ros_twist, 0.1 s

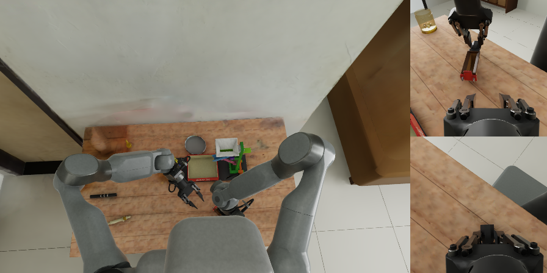R 206 -150 43, -20 -17 -97, -63 77 0, 25. L 303 -5 63, -49 -53 -69, -73 68 0, 45. Camera 48 -18 1272, 44 -2 -90, -4 -100 0

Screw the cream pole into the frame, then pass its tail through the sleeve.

right_twist: {linear: {x: 0.000, y: 0.000, z: 0.000}, angular: {x: 0.00, y: 0.00, z: 0.00}}
right_gripper: {position: 0.000}
left_twist: {linear: {x: -0.009, y: 0.058, z: -0.004}, angular: {x: 0.00, y: -0.03, z: 0.12}}
left_gripper: {position: 0.044}
